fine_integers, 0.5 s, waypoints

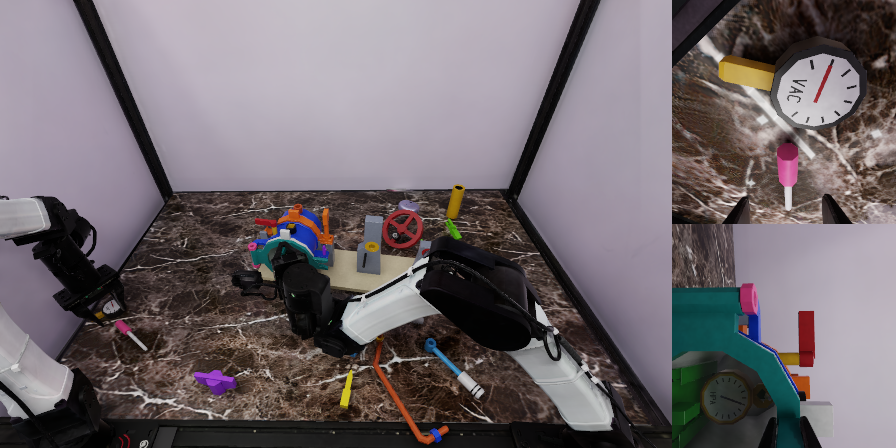R 321 106 148, 94 34 1, 0 -2 100, 13. L 225 471 52, -12 -17 -98, 83 -56 0, 44. Camera -173 -25 634, 76 3 -65, 2 -100 -2
32100,10584,14794,10289,14489,14769,1283,22470,47121,5206,26751,14250,-2862,4435

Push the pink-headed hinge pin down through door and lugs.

32099,10591,14782,10296,14477,14790,0,22630,46580,2701,26914,14182,-2539,4422
